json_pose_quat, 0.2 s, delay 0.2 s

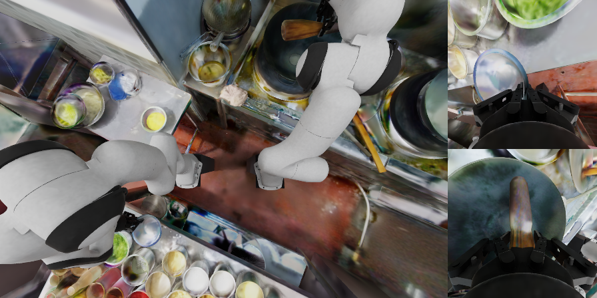R 668 -452 223, -15 -2 -99, -98 -14 16, 54. L -317 487 72, -21 -28 -94, 58 74 -35, 5. Camera -8 -32 864, 12 7 -99, 1 -100 -7
{"right": {"position": [0.668, -0.452, 0.223], "rotation": [0.057, 0.754, -0.652, -0.053], "gripper": 0.054}, "left": {"position": [-0.317, 0.487, 0.072], "rotation": [0.054, -0.319, -0.931, 0.169], "gripper": 0.005}}

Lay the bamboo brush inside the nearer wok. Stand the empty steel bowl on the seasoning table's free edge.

{"right": {"position": [0.673, -0.450, 0.174], "rotation": [0.059, 0.771, -0.632, -0.050], "gripper": 0.015}, "left": {"position": [-0.356, 0.484, 0.057], "rotation": [0.054, -0.284, -0.940, 0.182], "gripper": 0.000}}
